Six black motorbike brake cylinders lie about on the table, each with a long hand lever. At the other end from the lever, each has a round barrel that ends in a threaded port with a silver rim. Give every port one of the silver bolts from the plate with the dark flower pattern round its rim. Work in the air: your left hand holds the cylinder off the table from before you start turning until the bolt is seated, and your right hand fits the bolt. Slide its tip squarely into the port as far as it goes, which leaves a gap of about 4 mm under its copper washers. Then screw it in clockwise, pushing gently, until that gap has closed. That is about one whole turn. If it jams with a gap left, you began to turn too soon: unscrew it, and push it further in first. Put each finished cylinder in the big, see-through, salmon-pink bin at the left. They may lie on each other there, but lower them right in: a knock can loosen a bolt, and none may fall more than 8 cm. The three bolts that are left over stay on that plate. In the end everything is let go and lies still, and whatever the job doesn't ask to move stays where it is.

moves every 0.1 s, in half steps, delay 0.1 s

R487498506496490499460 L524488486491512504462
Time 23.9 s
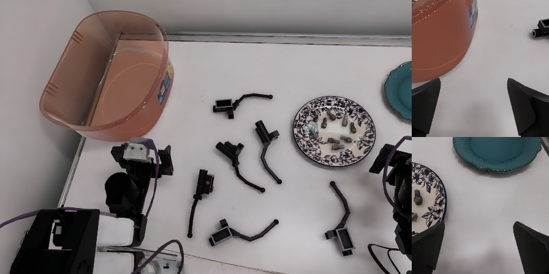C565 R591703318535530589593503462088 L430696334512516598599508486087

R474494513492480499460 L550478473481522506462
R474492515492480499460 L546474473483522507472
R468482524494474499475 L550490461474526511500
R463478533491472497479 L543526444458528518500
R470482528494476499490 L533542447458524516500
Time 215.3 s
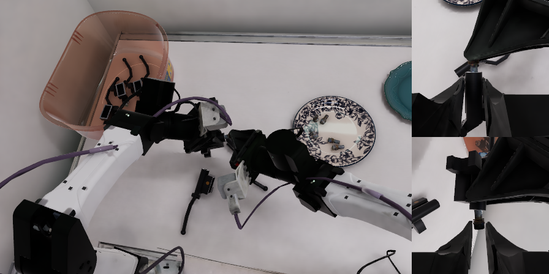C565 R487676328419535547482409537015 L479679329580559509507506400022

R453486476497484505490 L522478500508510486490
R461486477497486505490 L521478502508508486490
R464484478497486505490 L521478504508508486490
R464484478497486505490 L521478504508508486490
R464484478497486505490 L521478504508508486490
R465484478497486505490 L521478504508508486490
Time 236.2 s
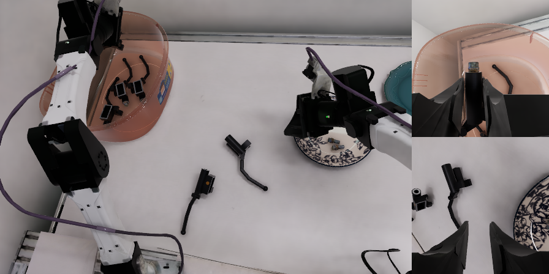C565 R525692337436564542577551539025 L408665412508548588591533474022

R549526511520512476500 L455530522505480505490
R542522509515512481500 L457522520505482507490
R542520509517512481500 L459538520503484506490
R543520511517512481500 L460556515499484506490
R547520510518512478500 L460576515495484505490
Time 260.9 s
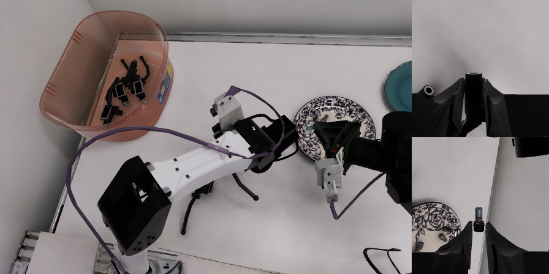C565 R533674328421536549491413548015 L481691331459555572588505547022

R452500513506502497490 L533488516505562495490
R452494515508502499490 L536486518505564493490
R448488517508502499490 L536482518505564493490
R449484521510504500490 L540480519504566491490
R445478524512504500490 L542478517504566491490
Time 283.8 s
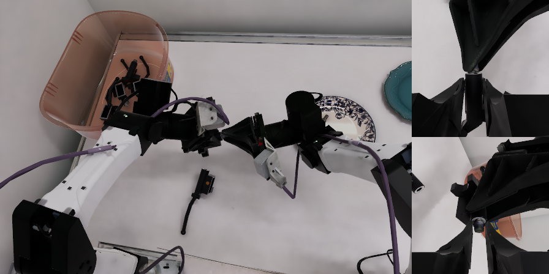C565 R482677329401511490485421559014 L478679330580559512509507401022

R502502498321520479490 L508496497
R502504498321520478490 L508496497
R502508498321518479490 L506496499
R501510496321518479490 L506496499
R501510494322516481490 L506496499
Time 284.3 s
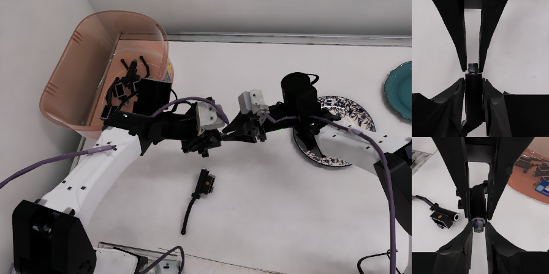C565 R482677331401512492492498600014 L478679330580558511509506401022

R503510491320516482490 L506496501
R503508491320514482490 L505494503
R502508489322512483490 L505494503
R500506490322512483490 L505494505
R500502490320512484490 L504492509
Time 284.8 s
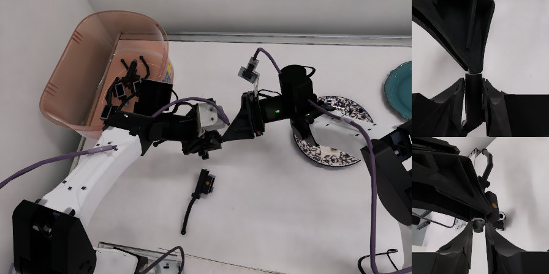C565 R483680330401513493508588547014 L478680328580559509508503400022

R500500490320512484490 L504492511506500499490
R498498490323512485490 L502492514508500499490
R498494490323512487490 L502494514508500499490
R496492489370508491490 L502494512506500499490
R496488491414502497490 L500494512506500501490
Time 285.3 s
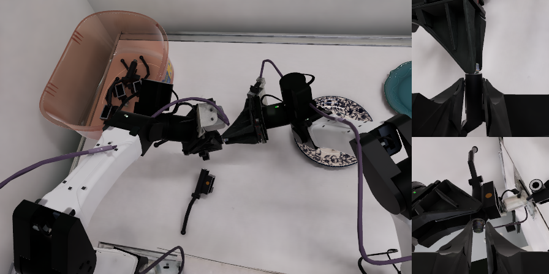C565 R484681328401514493515590460014 L479679328581558508508503400022

R494488491453498500490 L500496512506498501490
R500500500500500500490 L500498510
R500500500500500500490 L499498506
L497500507
L497500505
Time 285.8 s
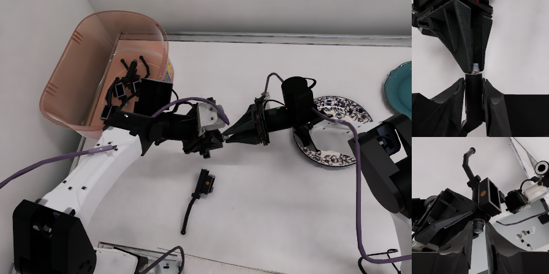C565 R484681329401514493515577438014 L479679329581557509508505400022

L497500505
R497500496504498501516 L497498505
R498500498504498501516 L497500505
R500500498502498500515 L497500505
L493504495494498503490
R497500496 L493506493492498503490
R497498496 L492506491492498503490
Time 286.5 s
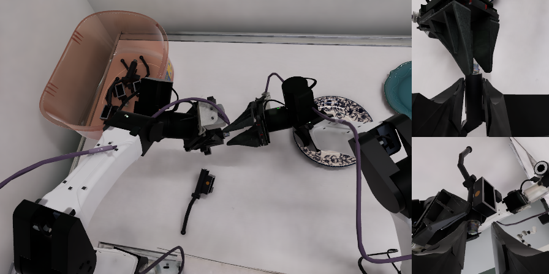C565 R484681329401514493515577438029 L480678331582556511507509401022

R497498496 L494506491492498503490
R512496498504498499500 L470492505494490503490
R528494497506500497500 L446480518499484504490
R538492499506500497500 L432468529501478504490
R542492498505502493500 L421448547507470503490
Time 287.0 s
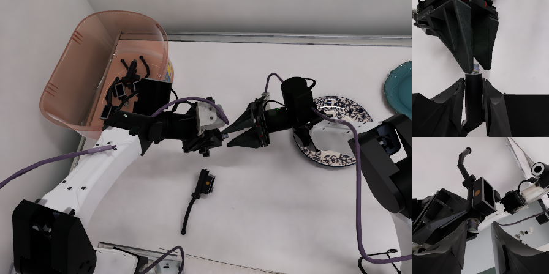C565 R484682328401515493516578440030 L478679330581558511509506401022

R541494493504502491500 L422428561514466501490
R540490495506502491500 L427428556513466504490
R532480498509502494500 L447458532503472504490
R524480500513504492500 L445468530497470505490
R516484501514506489500 L439470533495466505490
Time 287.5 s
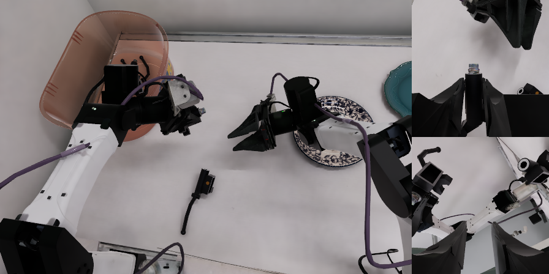C565 R488683325403521492522578442030 L466666341579554530525517405022

R513488502516508485500 L431458545497460505490
R511486504514508487500 L440464539499466504490
R509486504514510487500 L440466537497464505490
R503486504516508485500 L438468538496464503490
R498486500517508483500 L427458548498458502490
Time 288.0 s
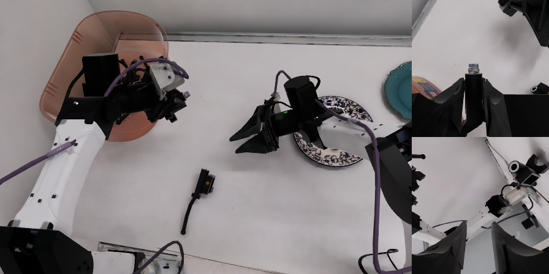C565 R489685325405530495528579445030 L458657349573553544540520411022

R498484498516506487500 L436466540496464503490
R496480501518506487500 L436470542496462503490
R497480505520508486500 L437474546494462503490
R497480505521508484500 L426472554494458503490
R497476507518508489500 L435482544494464503490
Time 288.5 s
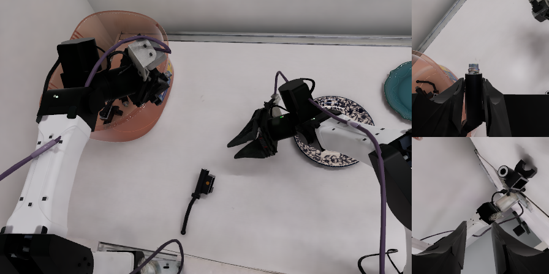C565 R487687322409541498536578449030 L449646357564549559554525420022

R497476507518508489500 L431482545496462503490
R495478507520508486500 L429484547496460501490
R495480505521508484500 L419474559498456500490
R495476507518508489500 L430482549496462501490
R496474509520508488500 L426492552498460502490
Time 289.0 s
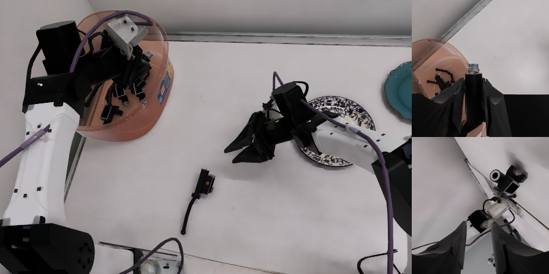C565 R485689319413550501543577453030 L439639365553547570567527431022

R498476513520508488500 L423502557500460502490
R496478511522508486500 L411506569502454502490
R496474511519508491500 L422504561502462502490
R494470513521508490500 L420500565506460501490
R494470513521508490500 L419498568510460500490
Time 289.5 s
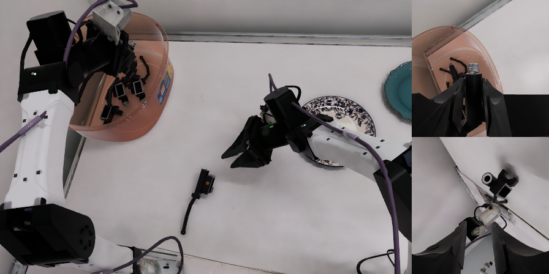C565 R484691317418558505550575457030 L430641373541549577577527442022

R494470513522510486500 L408496578513456502490
R495468515521508490500 L417498568513460502490
R493466516521508490535 L413498571513460502490
R493466518523510490535 L411496571513458502490
R493468516524510487526 L402492579515456503490
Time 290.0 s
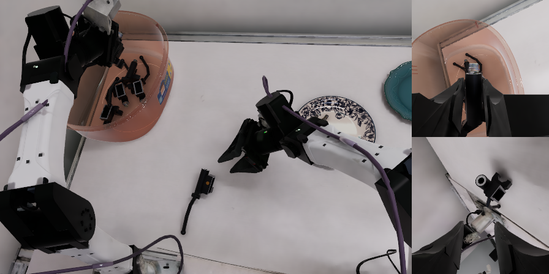C565 R483693315425565510557572461063 L420643383528546584585529456022

R493466518521508492500 L412492567514460501490
R493466518521508490500 L410494565514458501490
R494466521523510490500 L408492565514458501490
R493468518522510488500 L400488577517454503490
R493466518521510492500 L410488563517460503490
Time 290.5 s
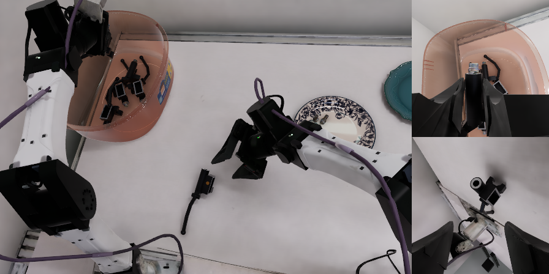C565 R481694313432572514564568465065 L410645394514542590591531471022

R493464518521510492500 L407492560514458501490
R494464521523512490500 L405492560514456501490
R491464520524512487500 L397486571519452503490
R492462522523510492500 L409486559517458503490
R491464520523510492500 L406502552513458502490
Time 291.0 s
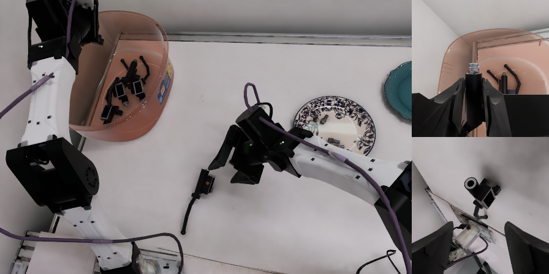C565 R479696311439577519570564469065 L399647406498538593593533488022

R494466521525512489500 L406510552510456500490
R494466521524512487500 L406508552510458500490
R489464518526512487500 L416536540504462499490
R489466520526512485500 L429564523493466497490
R494468521524512486500 L439572511489472498490
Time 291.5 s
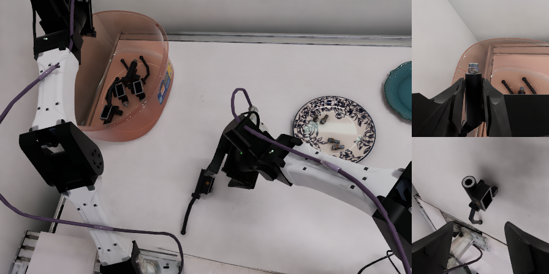C565 R477697309447581526577558473065 L390653415486537592594533501022

R494470521524512486500 L450576505487476498490
R496476523524514486500 L457584498485480497490
R498482521523514484500 L460588493483480497490
R500484522518514487500 L462576491485482497490
R498486523518514487500 L461592489481482497490
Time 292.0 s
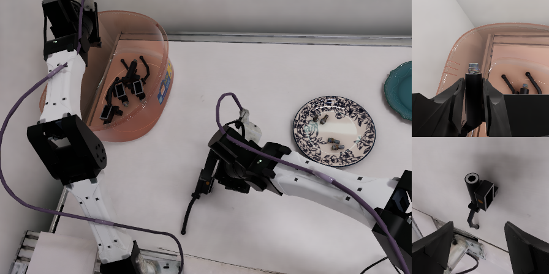C565 R475695306456583534582553478065 L389665417484544588595532501022

R498492525518514487500 L463606486477482496490
R498498521519514482500 L463620484475482496490
R497502519516514485500 L465606484477482496490
R498506521516514485500 L464606482477482496490
R498508525516516485500 L464600482477484496490
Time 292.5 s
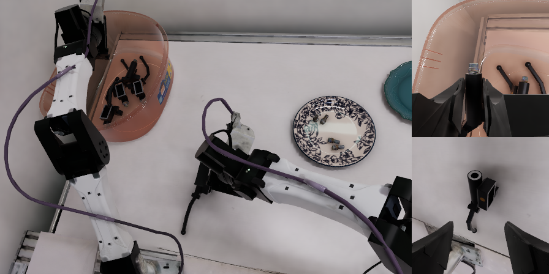C565 R473695305463584540586547481065 L389681416485554583596530498022

R497508529518516485500 L463596484479484498490
R497504527514514489500 L463576486482484499490
R497508529515514491500 L465564486484484499490
R496512531513514492500 L465546488488484500490
R494514534513516494500 L466536490490484502490
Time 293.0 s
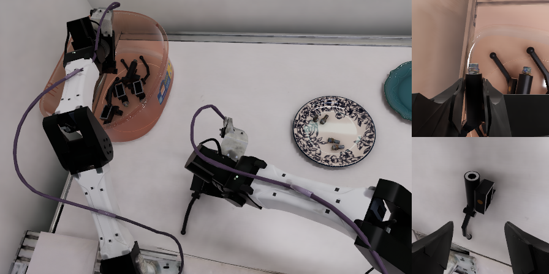C565 R472698305470584544589541482065 L388695415486563577596527496022

R492514532513514494500 L466534490492484501490
R497504529511514496500 L465536488490484502490
R499494531510514500500 L467536486490484502490
R499488531511514502500 L467532488490486502490
R501488530509514503500 L467530486492486501490
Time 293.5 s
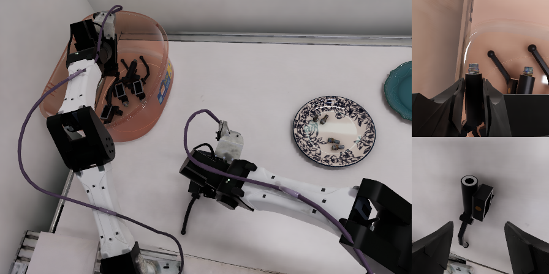C565 R471702305474585546591537483065 L388700416486565574596526495022

R501488528509512503500 L465530488492486501490
R499488529509512503500 L467528486492486501490
R500490524507510503500 L465526486492484503490
R502494520505508503500 L467522486494484503490
R502500514502506502500 L467514488494486503490
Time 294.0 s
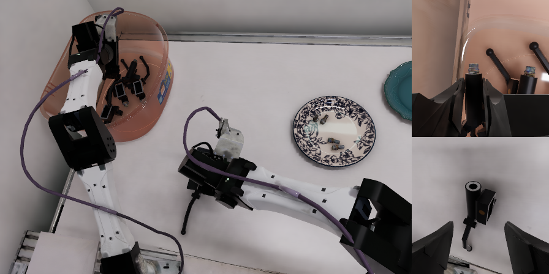C565 R471700308475583550590539481065 L388703415486567573597526495022

R502502510 L467512488496486503490
R499502504 L467510488496486503490
L467512488496486503490
L470510489496486503490
L476510490496488503490
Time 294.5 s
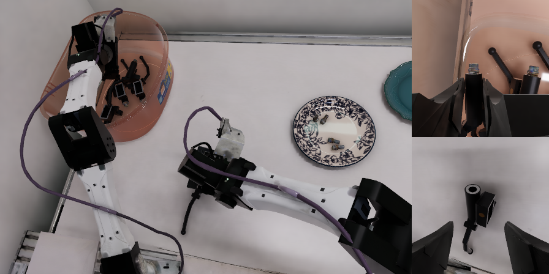C565 R471700308476583551590539479065 L386703415484567572597526498022

L486510492496494503490
L497504496
L504498501
L507496503
L507496503
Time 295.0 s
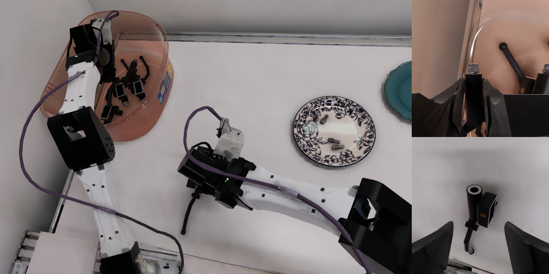C565 R470700308475582551590539480065 L384704413480568570596527501022

L507496503
L507496503
L505496503
L505498503
L505496503
L505498503
L505498503
L504500501
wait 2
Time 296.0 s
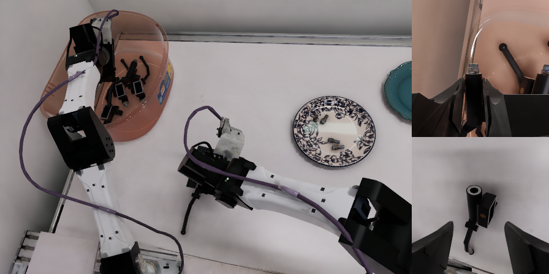C565 R470700308475582551590539479065 L384704414480568571596527500022

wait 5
L500502498500500500524
L500502498500498500524
L500502500500498500523
L500504498
L501504496
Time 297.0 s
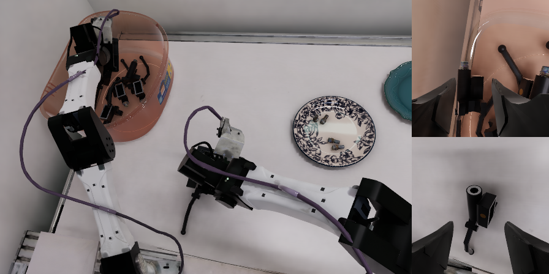C565 R470700308475582551590539479065 L384703414480567571596528500045

L501504496
L501504496
R499514504 L507482484
R496528509500502502500 L513462473
R492540514 L515430469504500499500
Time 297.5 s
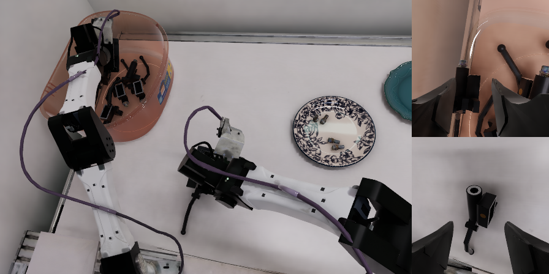C565 R470700309475582551589540479065 L385705412481569570596527500045

R491550516 L512386476513498502500
R494544509 L504390487517498503500
R495536507 L500386500523498504500
R495528507 L495398505525498506500
R493528507 L493402505525498506500
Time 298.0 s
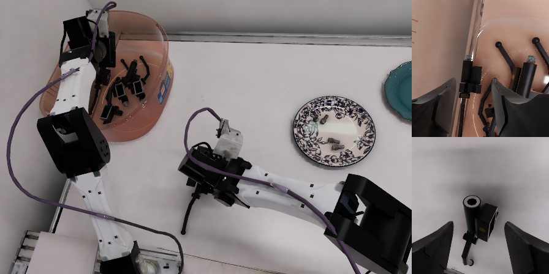C565 R469706311475582552589540479065 L387689410480563575596529501045

R495528505 L493420505521498504500
R495528505 L490404510525498506500
R493524505 L488394512530498507500
R491524508 L488382510534498508500
R491520508 L487394508530498507500
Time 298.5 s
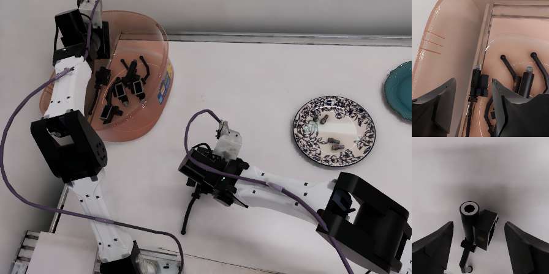C565 R468710312476582551589540478065 L387677412479553582595531504045

R493514507 L489388506532498506500
R493506505 L489382506531498504500
R493500505 L491392504529496503500
R493500505 L502406489521496490500
R493500505 L514418475515496479500
